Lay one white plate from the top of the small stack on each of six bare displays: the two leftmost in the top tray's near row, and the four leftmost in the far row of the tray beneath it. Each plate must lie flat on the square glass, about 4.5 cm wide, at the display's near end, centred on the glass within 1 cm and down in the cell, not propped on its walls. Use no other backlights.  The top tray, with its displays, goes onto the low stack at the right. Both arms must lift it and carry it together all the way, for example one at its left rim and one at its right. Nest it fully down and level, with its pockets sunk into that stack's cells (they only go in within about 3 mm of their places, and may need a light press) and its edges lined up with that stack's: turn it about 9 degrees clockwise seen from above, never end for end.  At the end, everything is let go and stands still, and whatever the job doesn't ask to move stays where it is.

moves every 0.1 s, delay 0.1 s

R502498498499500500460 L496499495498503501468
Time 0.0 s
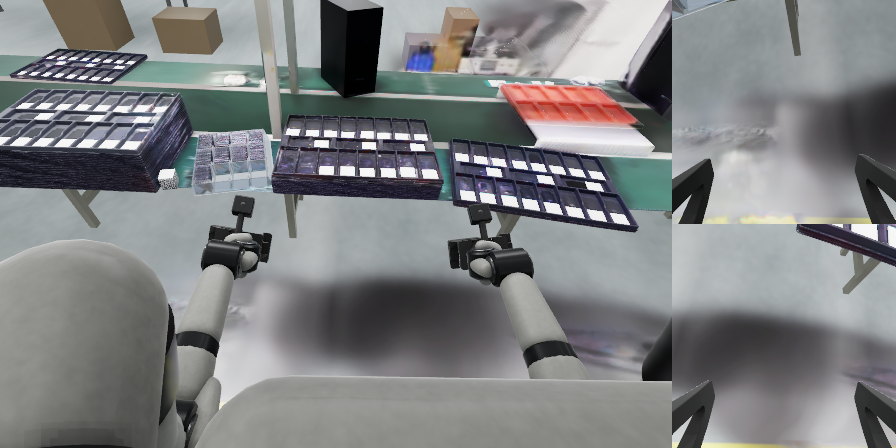C546 R587658383515567573598479500089e573604267 L446657387491566575598518497089e453603269

R505496495499500501460 L494499489495507503468
R507494493499500502472 L488499481491511505481
R509496490497501502493 L487501475488514505500
R512498485496501502500 L484500473488515506500
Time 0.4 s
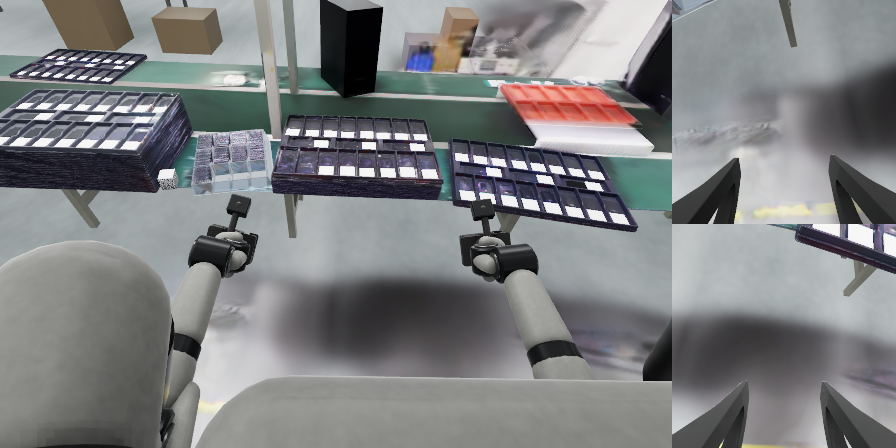C547 R589655386514568572598480500046e577604269 L443655384496572569596523483057e446601269

R511495486496500503500 L483499473488515506500
R513493485496500503500 L485500473488515506500
R513492484496501503500 L484500473488514506500
R513492483496501503500 L484499473488514506500
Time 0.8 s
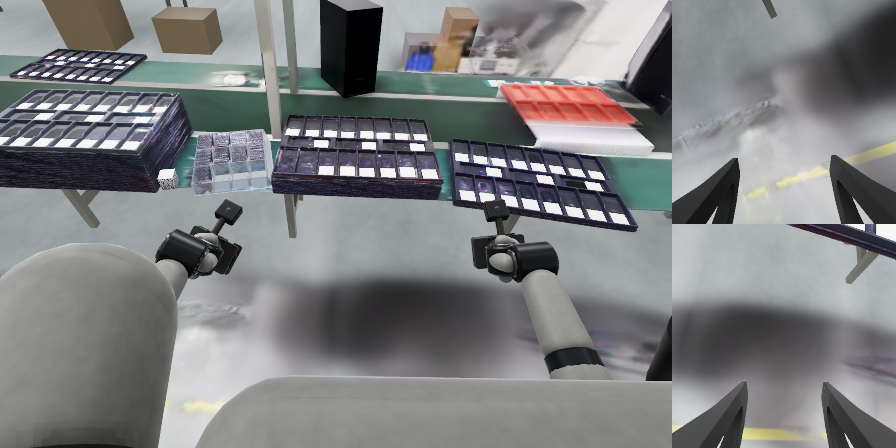C547 R593652382512571570599483501047e579604266 L437654376501580560589527463057e434594265

R512493482495500504500 L483498473488515506500
R513493482495500504500 L483498473488515506500
R513492483496501503500 L482497474488514507500
R512492483496500503500 L483495476489515507500
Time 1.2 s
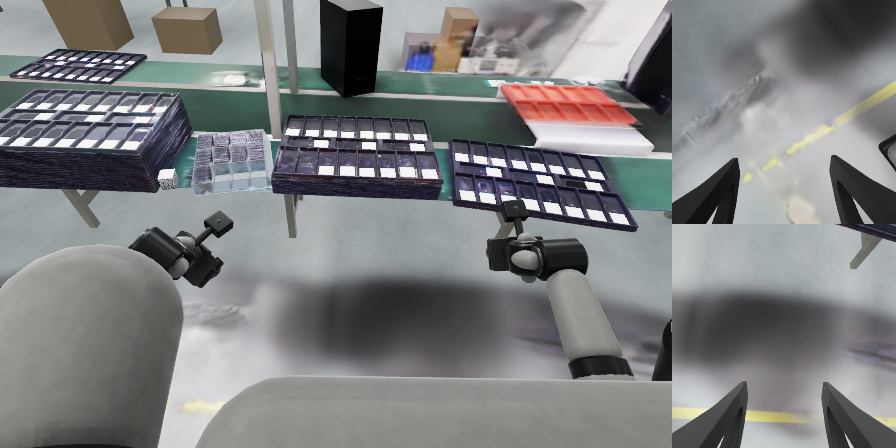C547 R598649375509575565599488500047e583604263 L431654365505589545577526441057e422583263

R511493483495500503500 L483494476489515507500
R513492483495500503500 L481495475488515507500
R512491484496500504500 L481495476488515506500
R512491483496500503500 L480494476489514507500
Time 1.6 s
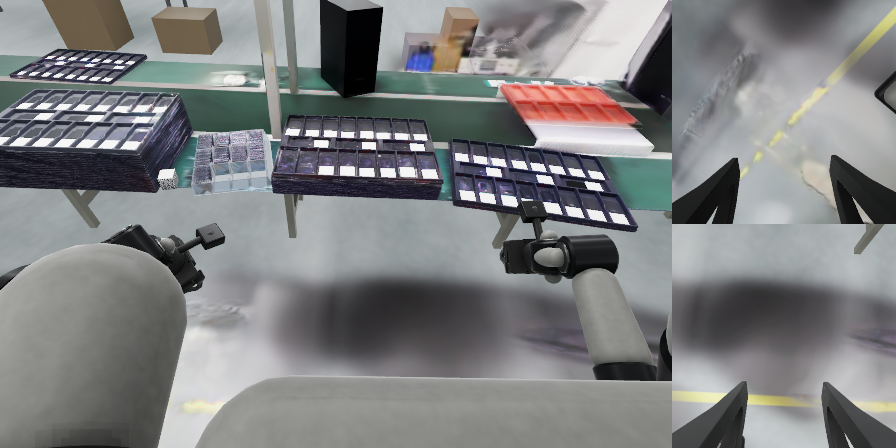C547 R602645369506579561600492500047e587603260 L425652356505595530560521423057e414570262

R512492483496500503500 L480493476489514507500
R510492484496500504500 L482494475489514507500
R511492485496501503500 L482495476489514507500
R506495490497500502500 L489496484493509504500
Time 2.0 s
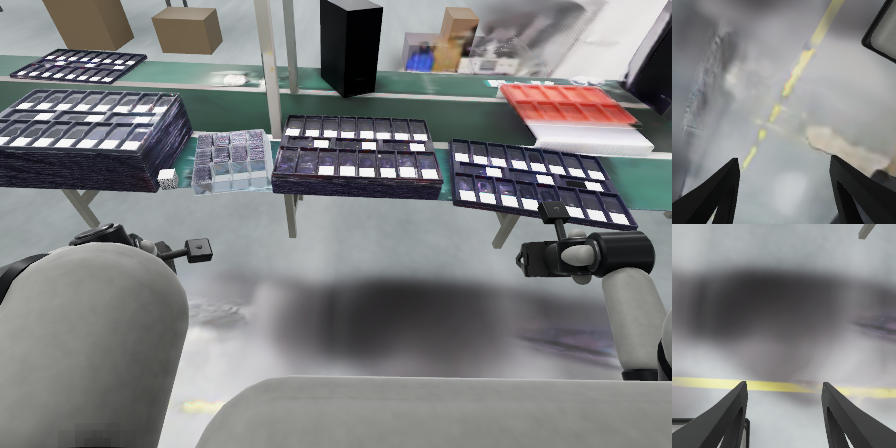C547 R607641363504582557600496500047e590601257 L418650347500599515541514410057e409559262

R504497492 L490497487494507503500
R504498492498500502500 L491497486494507503500
R505497492 L490498485493507503500
R503497494498500502500 L492497488495506503500
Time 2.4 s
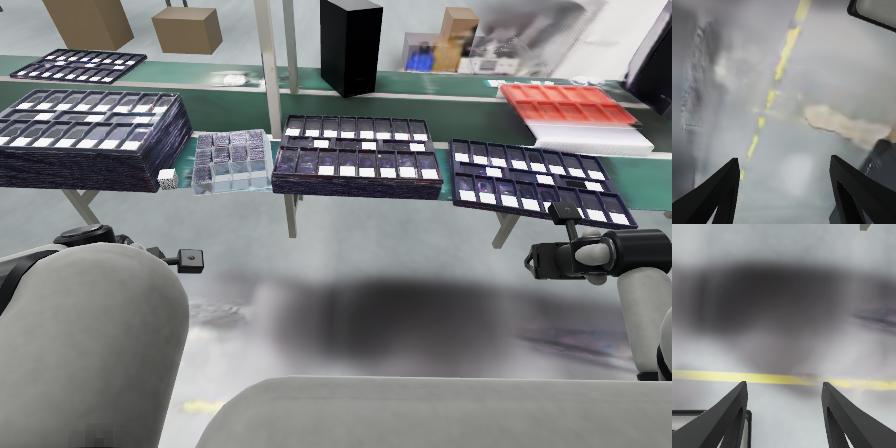C547 R610639360503584555600497499047e592600256 L414649341496600507529508404057e408553262

R501498496 L495499493497503502500
R502499497 L496499494497502501500
R502498497 L496499492496503501500
R503497496 L494499491496504502500
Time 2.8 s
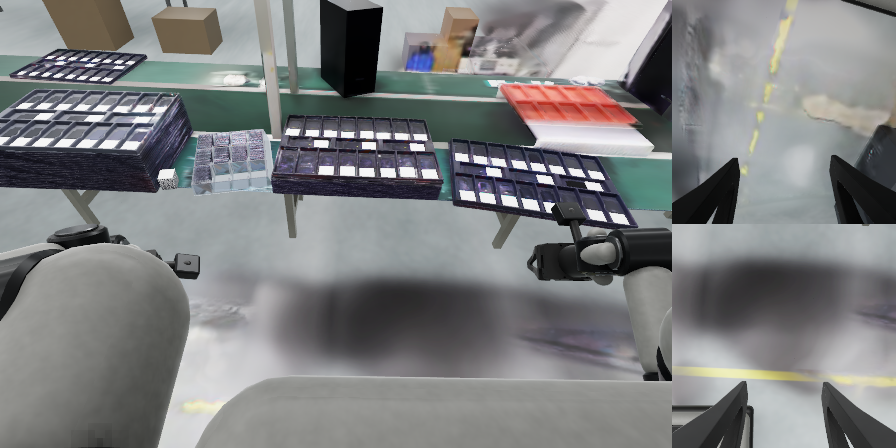C547 R610639359502584554600498499047e593600256 L413648339495600504524505403057e408550262

R502498495498500501500 L493499491496503502500
R502499495 L495499492496503502500
R501498497 L496499493497503501500
R501497499e507495499 L499499496
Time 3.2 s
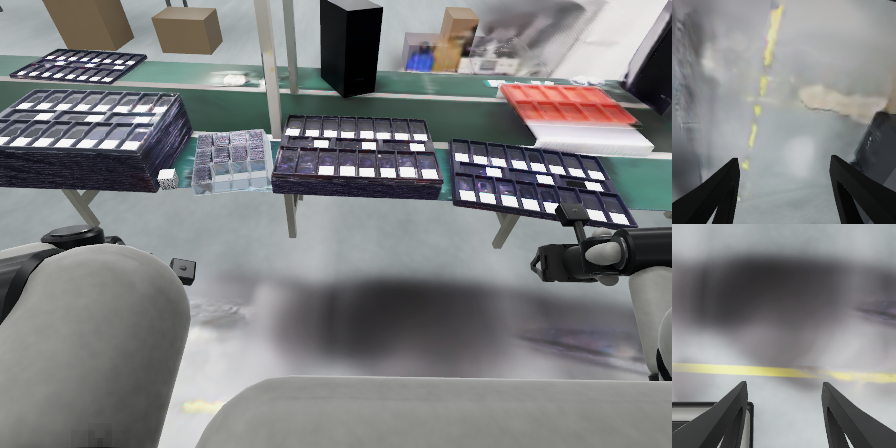C547 R611638358502585553600499499047e593600255 L411648337492600501519502402057e407548262

Re506496499 L499500497
R504499499 L500501498
R504500499 L500501498
R504500499 L500500498
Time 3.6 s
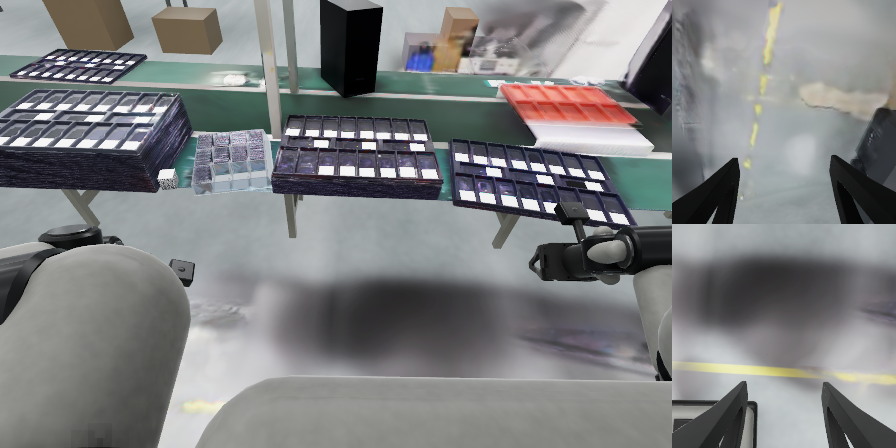C547 R610638358500585553600500500047e595599255 L410648336492600500518502402057e407548262

R503500499
hold
hold
hold
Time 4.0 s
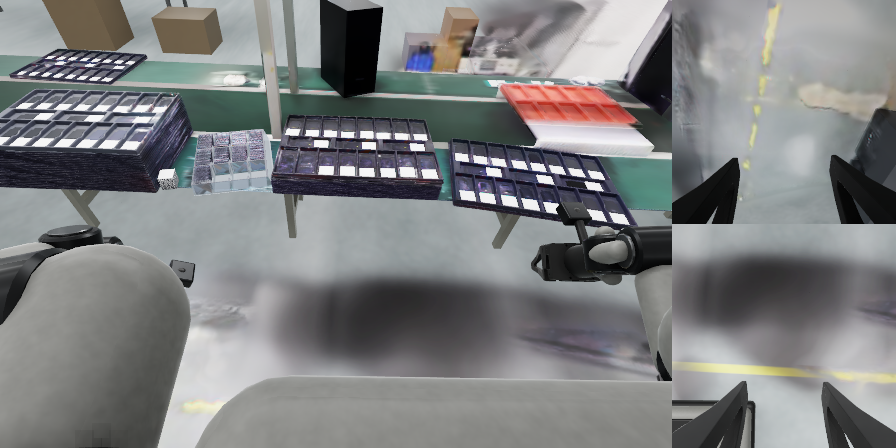C547 R611638357500585553600500500047e595599255 L411648336492600500518501402057e407548262

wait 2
B505501500
B510502500
B514503499
B517504499
B518505500
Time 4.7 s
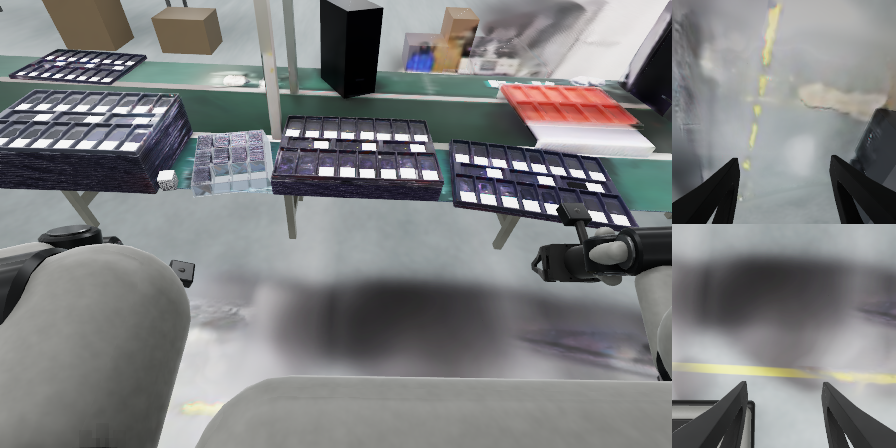C547 R611638358501585552600500500047e595599255 L410648336492600500518501402057e407547263

B519506500
B519506499
B519506499
B519506499
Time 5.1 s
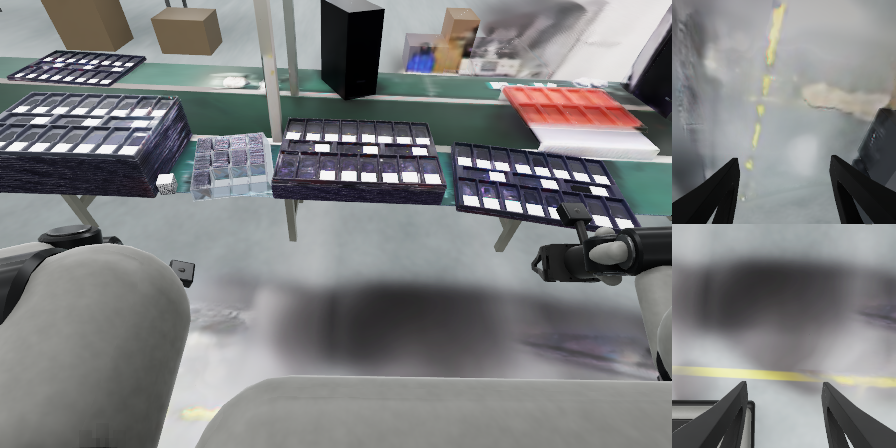C546 R612638351501585553600500499047e595599249 L411648331492600500518501402057e407548258

B518505499
B518505499
B518505500
B519506500
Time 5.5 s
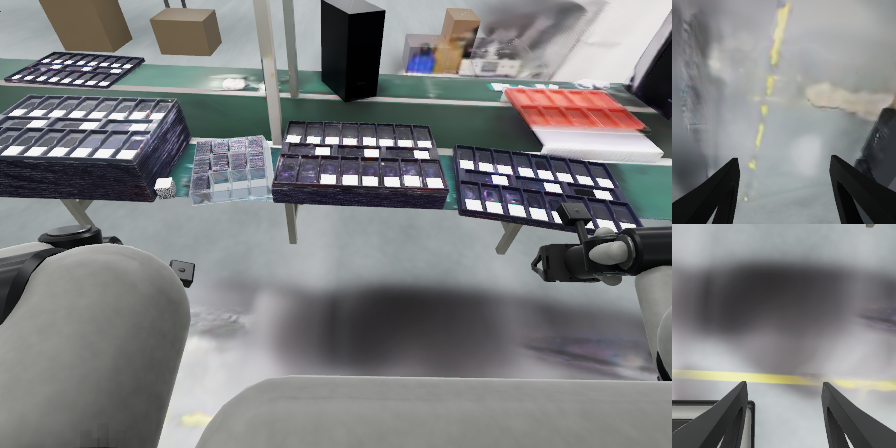C547 R606638354500585553600500500047e590598251 L406647332492600500519501402057e403547258

B519506499
B519506499
B519506499
B519506499
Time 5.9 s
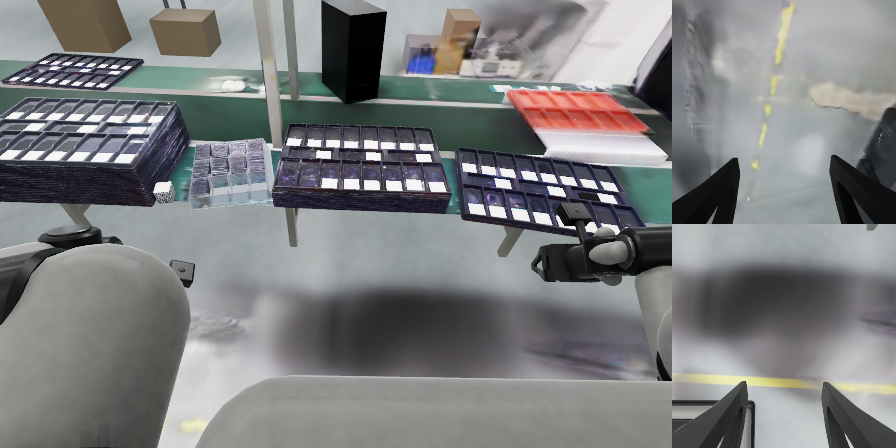C546 R607639354501585553600500498047e590600252 L406649335492600500517501401057e402548262

B518505499
B518505499
B518505499
B518506500
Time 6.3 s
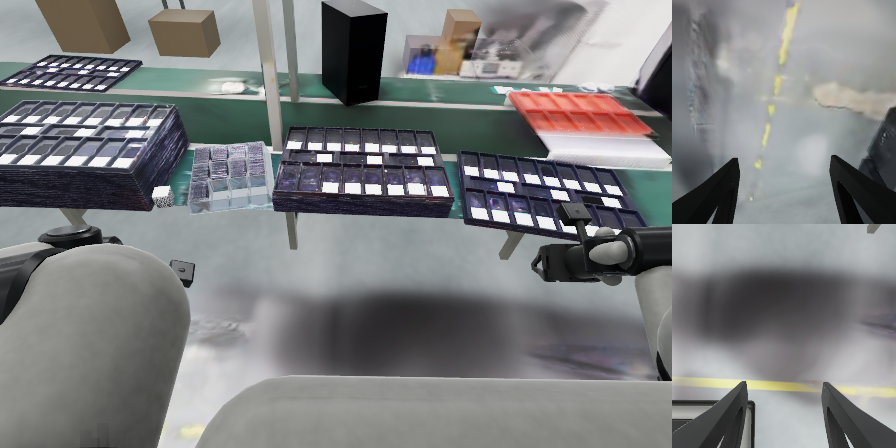C546 R609636353501585553600500499047e593597250 L409646332492600500518501402057e405546259

B519506500
B519506499
B519506499
B519505499
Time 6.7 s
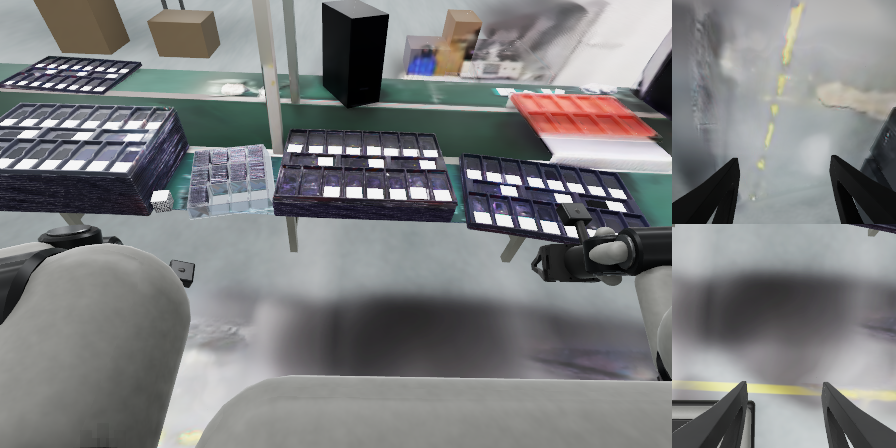C547 R611637354502585552600500497047e593598252 L411647337492600500516501401057e406547263

B519505499
B519505500
B518506500
B518506499
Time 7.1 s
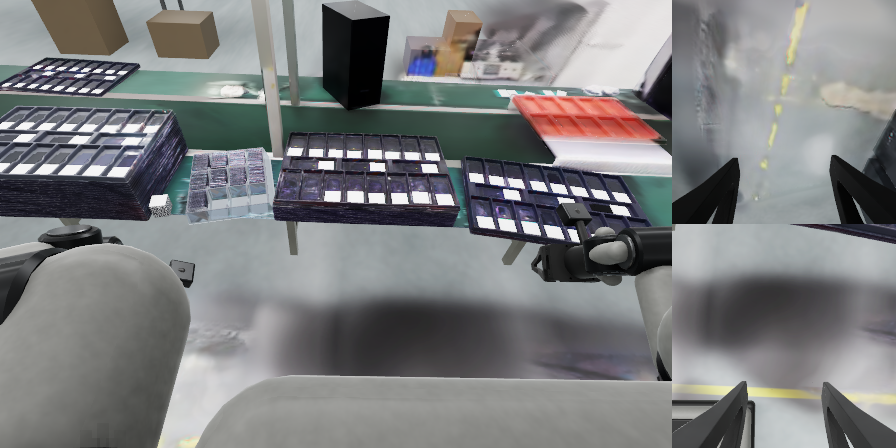C546 R609637353501585553600500500047e593598251 L409647332492600500518501402057e406547258

B518506499
B519506499
B519505500
B519505500
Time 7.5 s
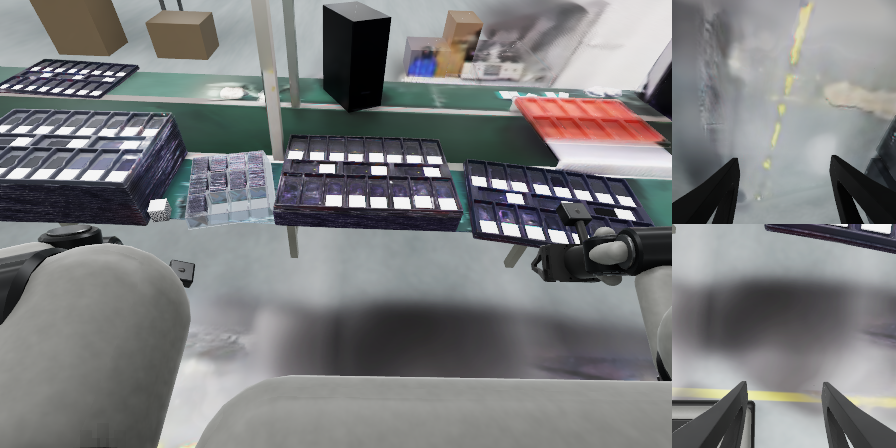C546 R610639353501585553600500499047e594600251 L410649333492600500518501402057e406548259

B519505499
B518506499
B518506499
B518506499
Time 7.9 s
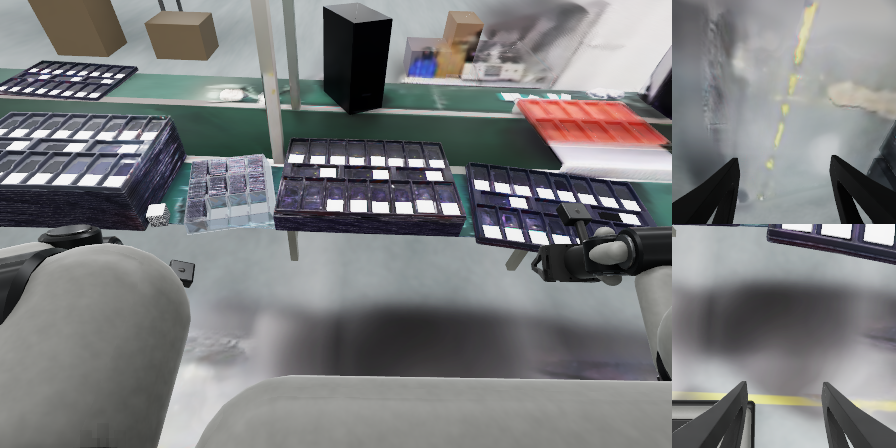C546 R611636351501585553600500498047e594597248 L410646332492600500517501401057e406546258

B518506499
B519506499
B519505500
B519505500
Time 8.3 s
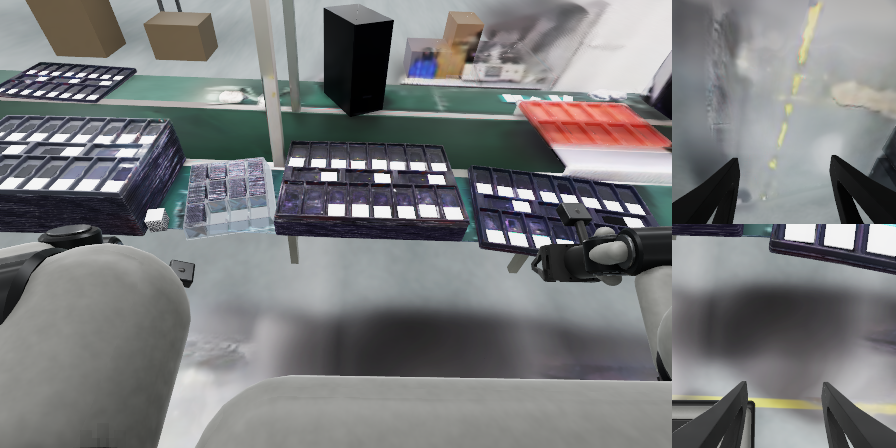C547 R610638353501585553600500499047e593599251 L410648333492600500517501402057e405548260

B519505499
B519506499
B518506499
B518506499
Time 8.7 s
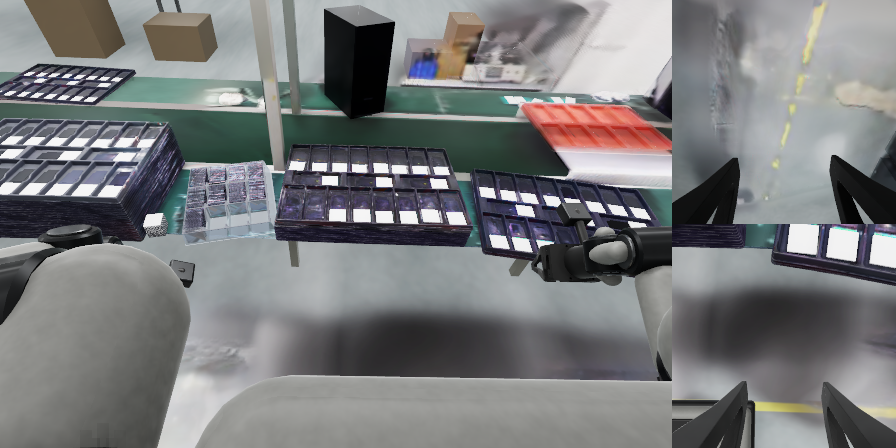C546 R611636354501585553600500500047e595597251 L410646333492600500518501402057e407546259

B518506500
B519505500
B519505499
B519505499
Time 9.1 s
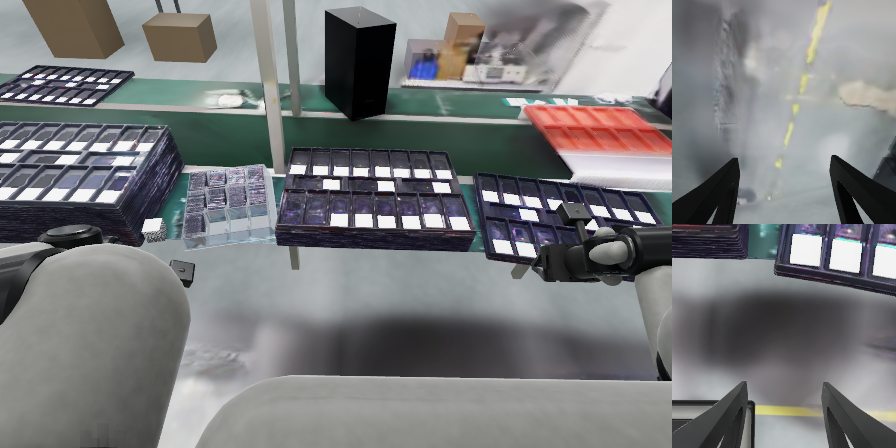C547 R609638350501585553600500499047e592598247 L409647330492600500517501402057e405547257

B519506499
B518506499
B518506499
B518506500
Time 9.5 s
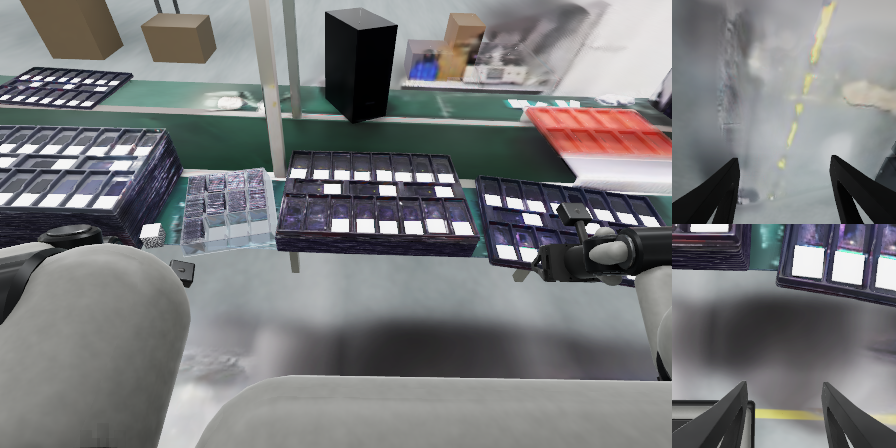C546 R612638353501585553600500499047e595598251 L412647333492600500518501402057e408547260

B519505500
B519505499
B519505499
B519506499
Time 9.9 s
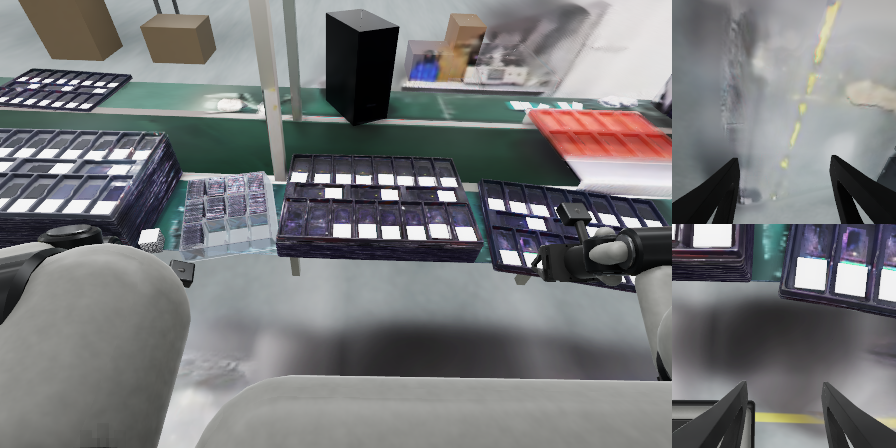C546 R610638349501585553600500498047e592598247 L409648331492600500517501401057e405547257

B518506499
B518506499
B518506499
B519506499
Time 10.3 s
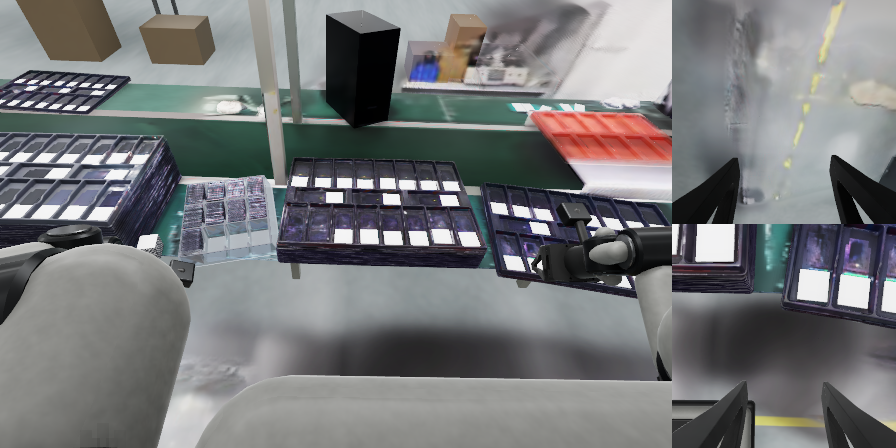C546 R608635354500585553600500500047e592596252 L408645333492600500518501402057e405545259

B519506500
B519505500
B519505499
B518505499
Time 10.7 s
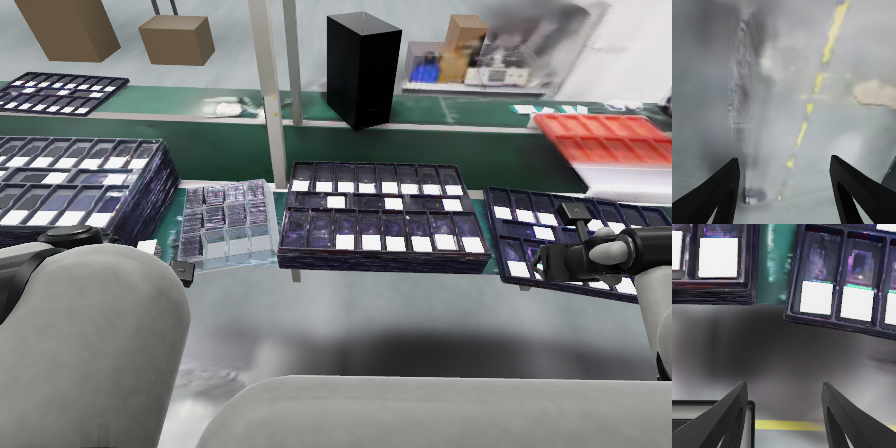C547 R607637353500585553600500500047e592597250 L407646330492600500519501402057e404546256

B518506499
B518506499
B519506500
B519506499
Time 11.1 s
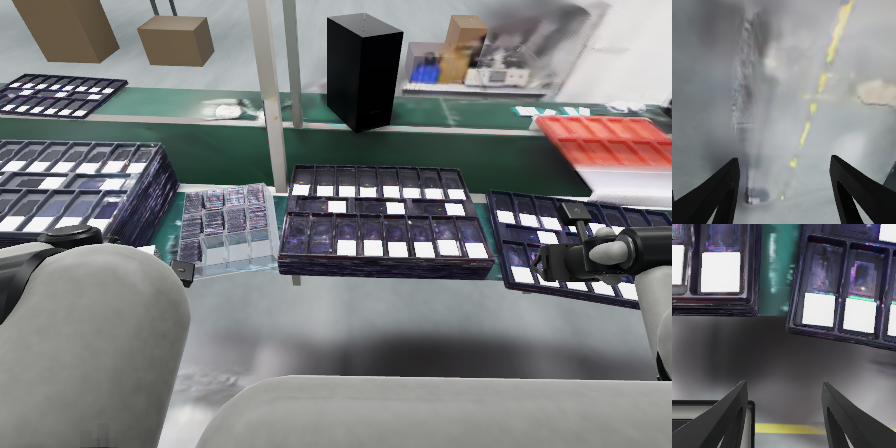C547 R614637353500585553600500500047e598598250 L414647330492600500519501402057e411547257

B519505499
B519505499
B518505499
B518506500
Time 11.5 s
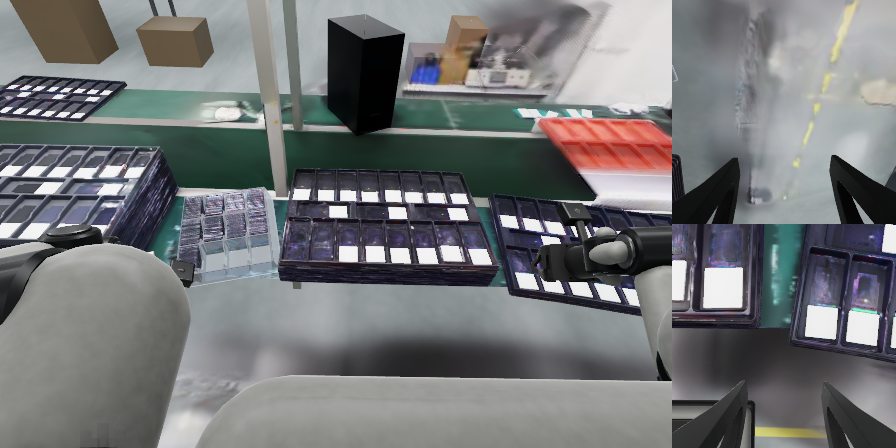C546 R609637355501585553600500499047e593598252 L409647334492600500518501402057e405547260

B518506500
B519506499
B519506499
B519505499
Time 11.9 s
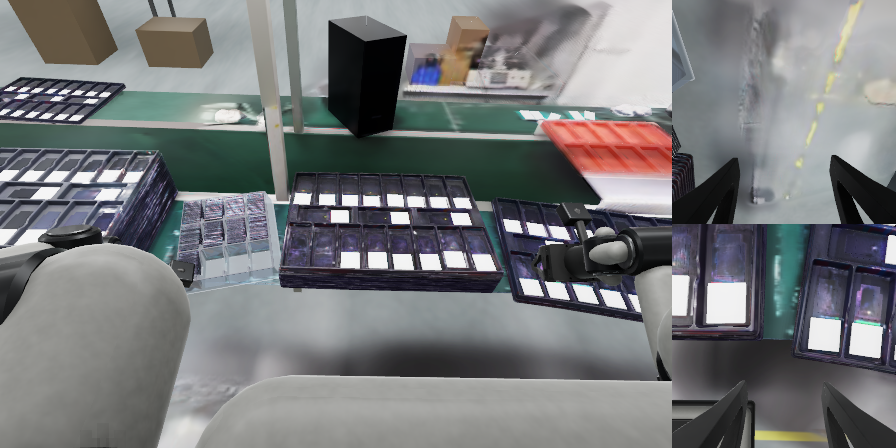C546 R614636353501585553600500499047e598597250 L414646333492600500517501402057e410546260

B519505499
B518505500
B518506500
B518506499
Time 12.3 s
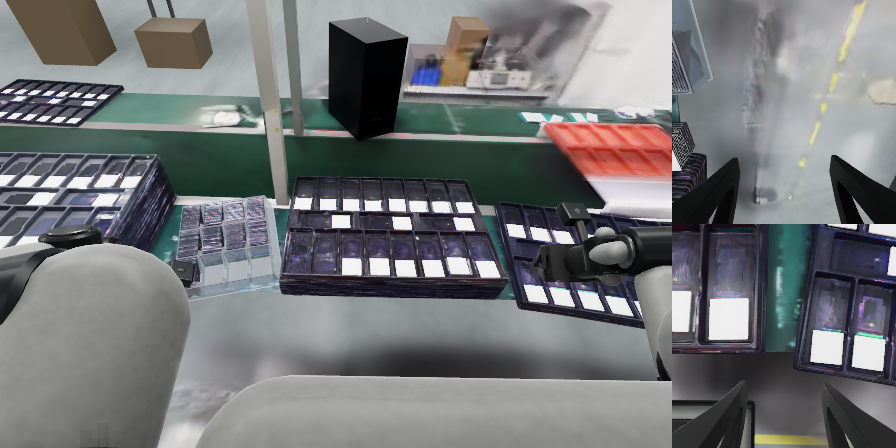C547 R614638352501585553600500499047e598599250 L413648331492600500518501402057e410548257

B518506499
B519506499
B519506499
B519505499
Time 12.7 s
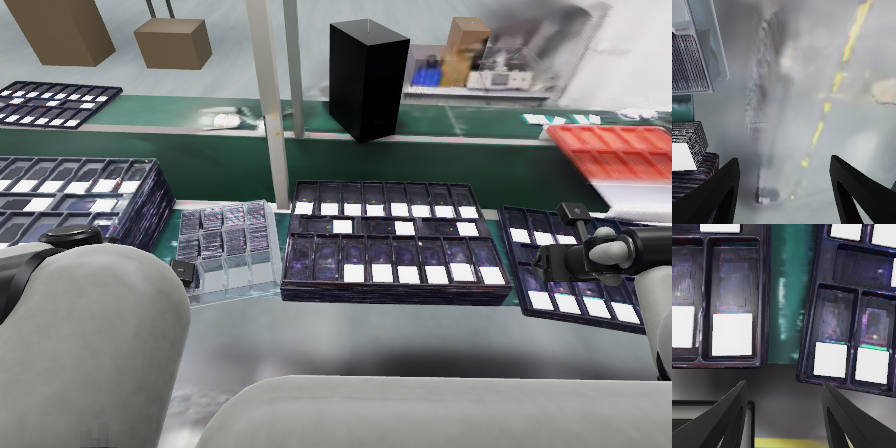C547 R610637351501585553600500498047e592598249 L409647332492600500517501401057e405547259

B519505500
B519505500
B518506499
B518506499
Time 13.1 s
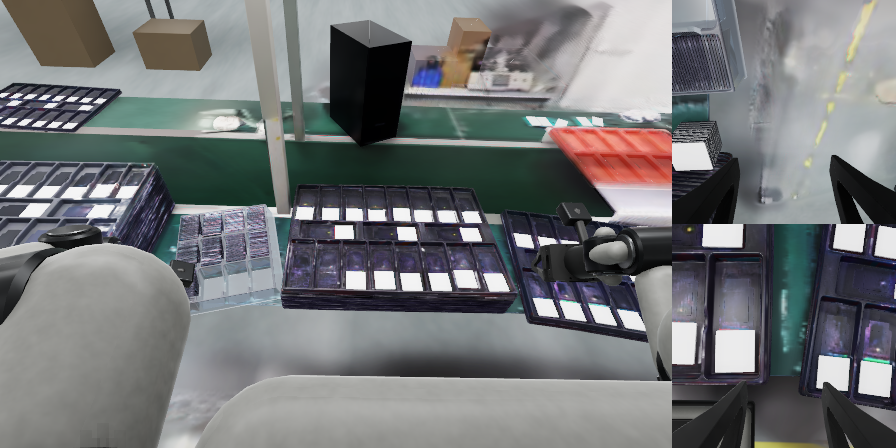C546 R608638359500585553600500500047e593598256 L408647337492600500519501402057e405547263

B518506499
B519506499
B519505499
B519505499
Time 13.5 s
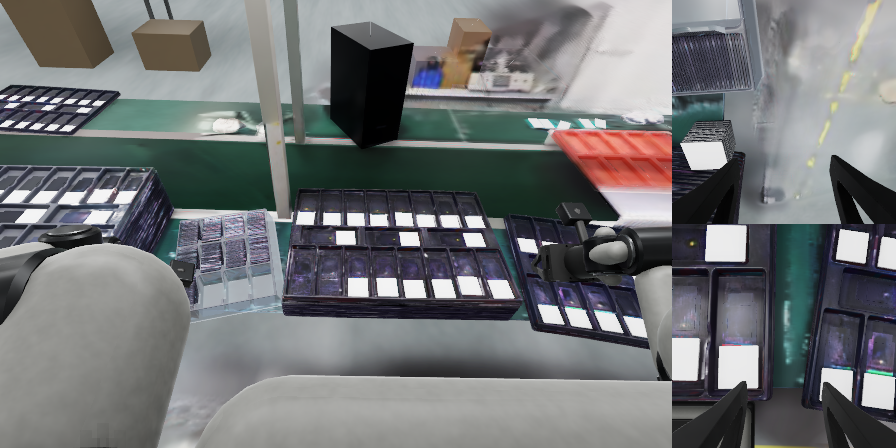C546 R612636351502585553600500498047e594597249 L411646334492600500516501401057e406546260

B519505499
B518506500
B518506500
B518506499
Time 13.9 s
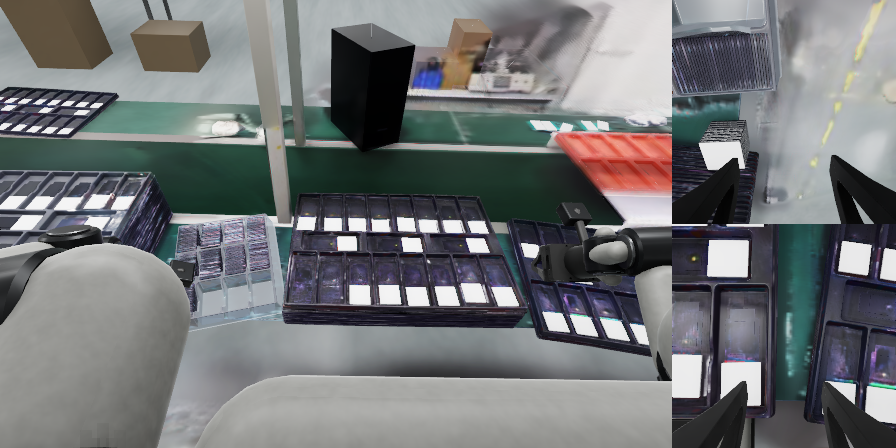C547 R610639351501585553600500499047e594600249 L410649330492600500518501402057e406549257

B519506499
B519506499
B519506499
B519505499
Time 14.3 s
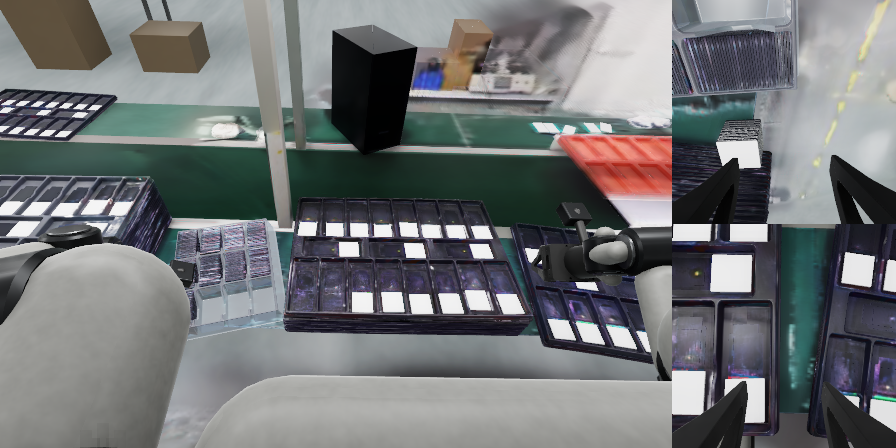C546 R609636354501585553600500499047e592597251 L408646333492600500518501402057e405546260

B518505499
B518505500
B518506500
B518506499
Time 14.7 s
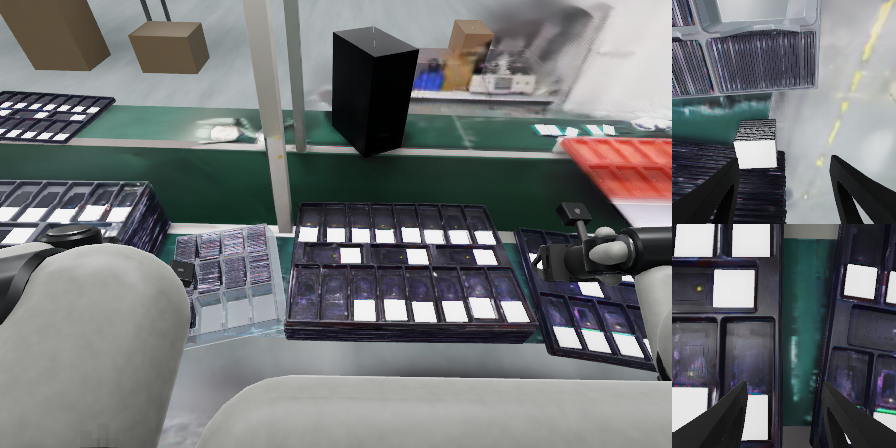C546 R612638353500585553600500500047e596598250 L412647331492600500518501402057e409547257

B519506499
B519506499
B519505499
B514504500
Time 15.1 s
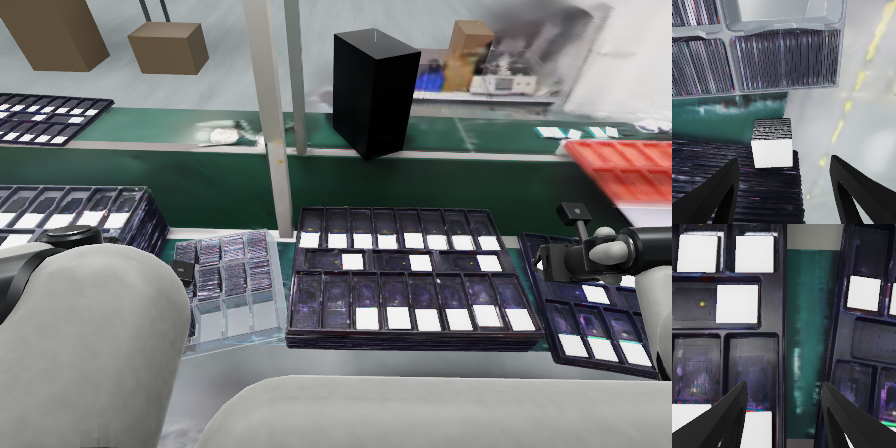C546 R611640351501585553600500499047e594601248 L410650330492600500518501402057e407550256

B509503500
hold
hold
hold
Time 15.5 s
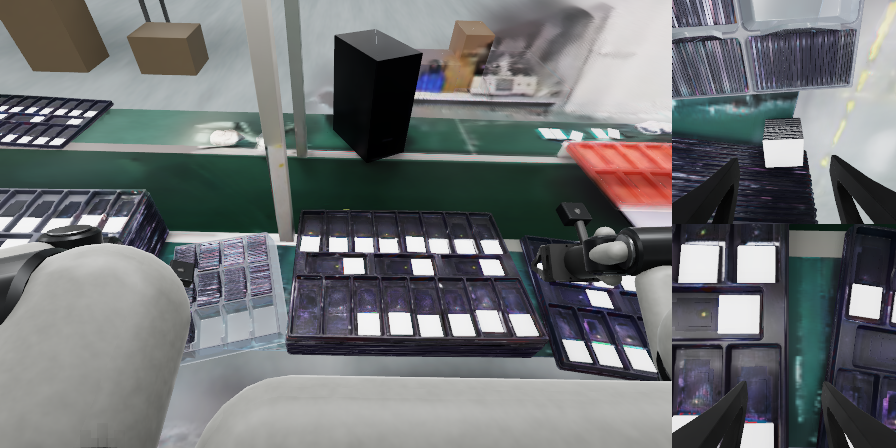C546 R609639350501585553600500499047e593599248 L409648330492600500518501402057e405548256

hold
L492505498
L485509496500499500500
L476516494
L477518494500498499500
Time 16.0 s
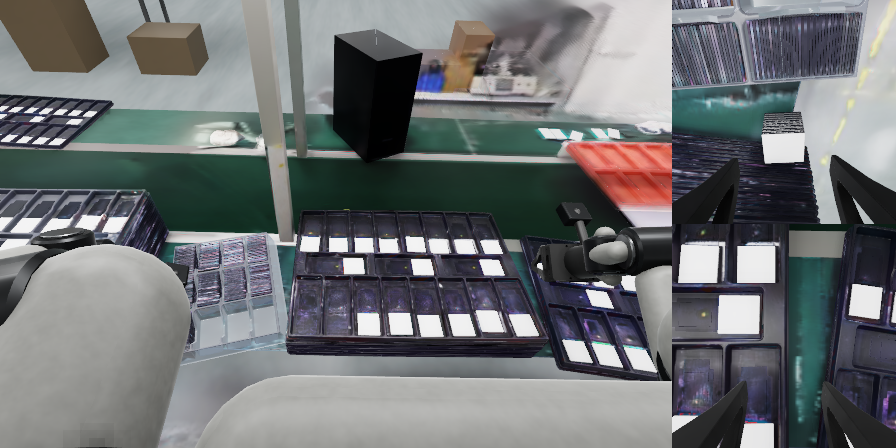C546 R609639350501585553600500499047e593599248 L404650329492600499518501402057e405549256

L479517494
L490510497
L494510499
L494511501
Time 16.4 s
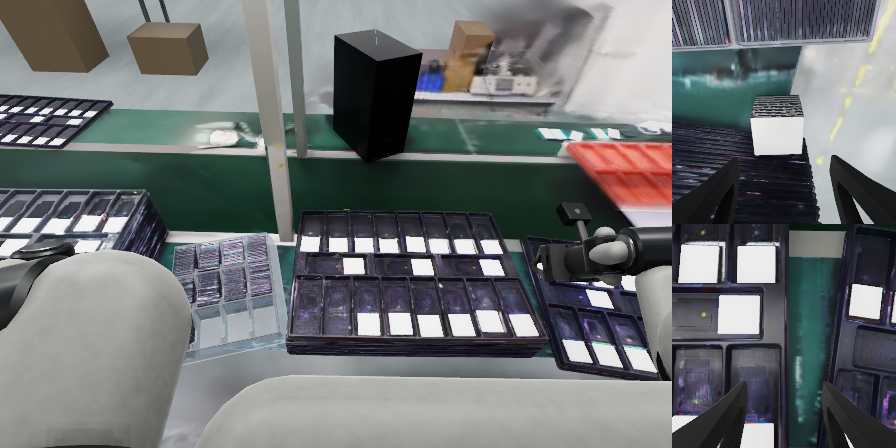C546 R609639350501585553600500499047e593599248 L397655327492600498520500402057e405552256

L494514499
L496512497
L498510499
L498506500
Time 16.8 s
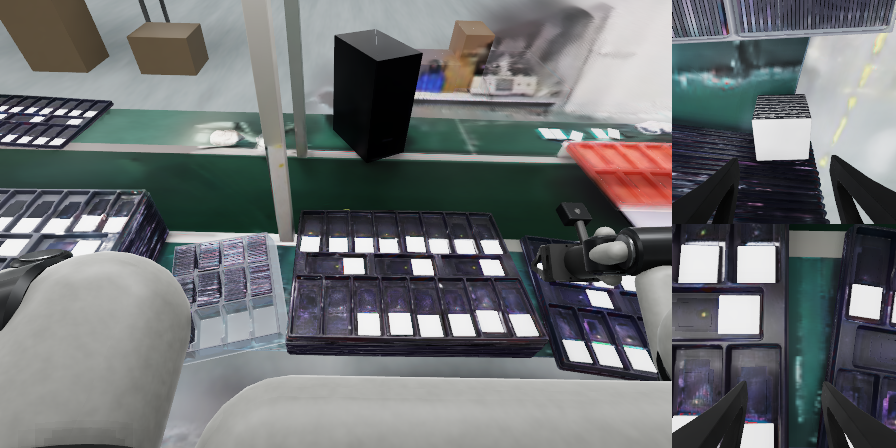C546 R609639350501585553600500499047e593599248 L394659327492600499520501402057e406556255

L501506499
L502508499
L501510498
L502509498
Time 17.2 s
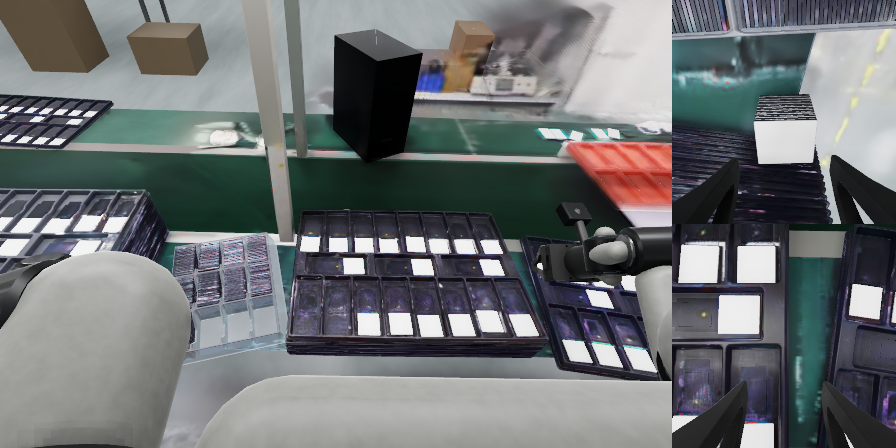C546 R609639350501585553600500499047e593599248 L394661327492600500520501402057e406558255

L502505499
L501502499
hold
hold
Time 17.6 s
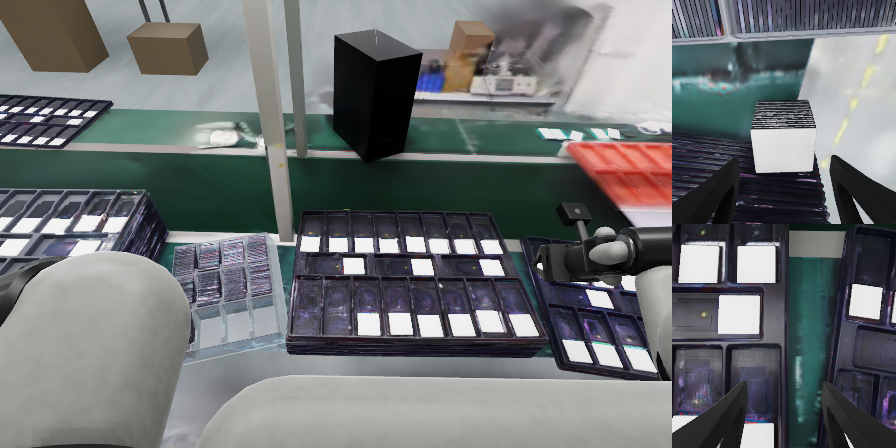C546 R609639350501585553600500499047e593599248 L394663327493600499520501402057e407560255

hold
L500502499
hold
hold
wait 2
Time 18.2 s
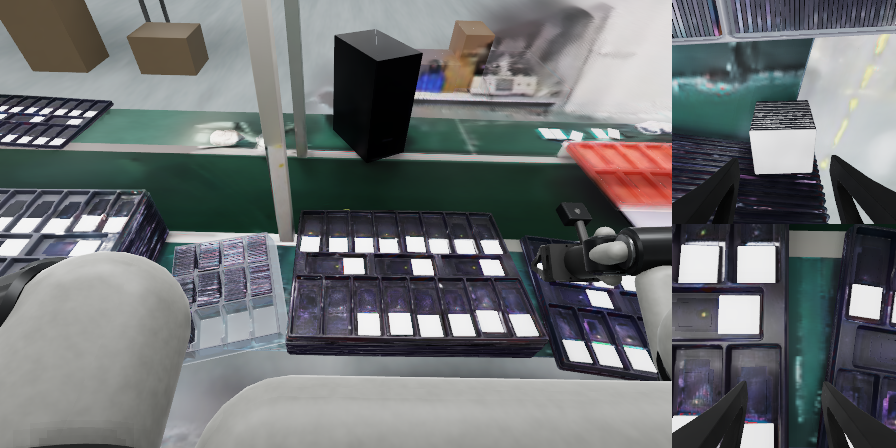C546 R609639350501585553600500499047e593599248 L394663327493600499520501402057e407561255

L500505500
L500509499
L501509499
L501508499
L500507500
